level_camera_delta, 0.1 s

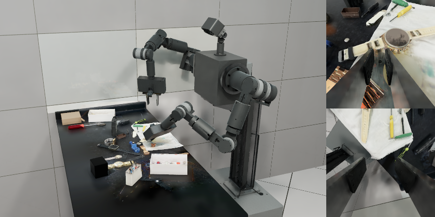R -60 658 1905, 4 99 16, -96 0 27, 50. L -72 794 1695, -47 68 56, 77 0 64, 17. Camera 811, 0 34 94, 100 0 0

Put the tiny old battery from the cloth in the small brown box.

R500502501500500500501 L500500500500500500497
